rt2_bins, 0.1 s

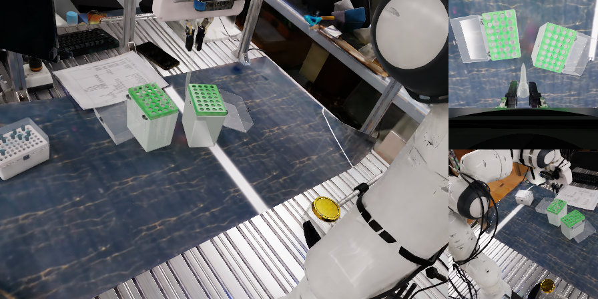R 568 -21 328, -1 -2 -100, -7 -100 2, 13. Camera -51 442 774, 49 -53 -69, -55 -80 23

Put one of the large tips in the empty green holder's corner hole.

0 126 122 126 128 128 132 230
